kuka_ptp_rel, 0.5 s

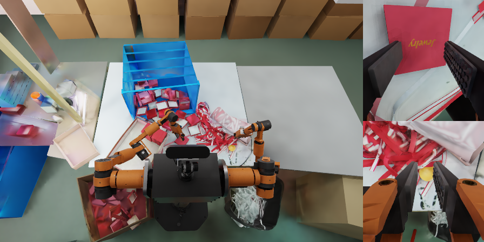R joints 122 -63 -87 -116 34 133 14, 367 -410 214, 23 0 -97, -4 -100 -1, 19. L joints -119 -104 140 -65 -34 89 -15, 426 4 55, -21 -29 -93, -55 -75 36, 49. Camera -169 41 1507, 46 -3 -89, -2 -100 2

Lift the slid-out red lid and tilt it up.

R: GRIP(20.2)
L: PTP_REL {A1 -3.99, A2 3.59, A3 -4.82, A4 7.62, A5 -13.60, A6 -3.36, A7 10.44}
L: GRIP(49.9)
